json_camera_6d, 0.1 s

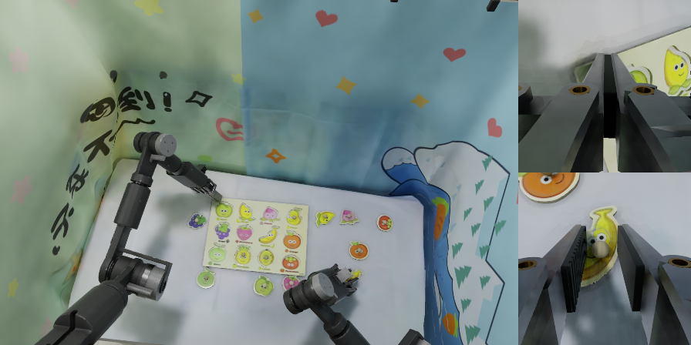R 258 296 1321, 54 3 84, 57 72 -39, 22. L -129 75 1437, 49 45 74, 82 4 -57, 0. Camera 1316, 1 -49 -87
{"right": {"position": [0.258, 0.296, 1.321], "rotation": [0.616, -0.693, -0.374, 0.573, 0.720, -0.391], "gripper": 0.022}, "left": {"position": [-0.129, 0.075, 1.437], "rotation": [0.286, -0.891, 0.352, 0.823, 0.040, -0.567], "gripper": 0.000}}

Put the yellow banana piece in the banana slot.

{"right": {"position": [0.259, 0.296, 1.321], "rotation": [0.616, -0.693, -0.374, 0.573, 0.720, -0.391], "gripper": 0.024}, "left": {"position": [-0.129, 0.075, 1.437], "rotation": [0.286, -0.891, 0.352, 0.823, 0.040, -0.567], "gripper": 0.000}}
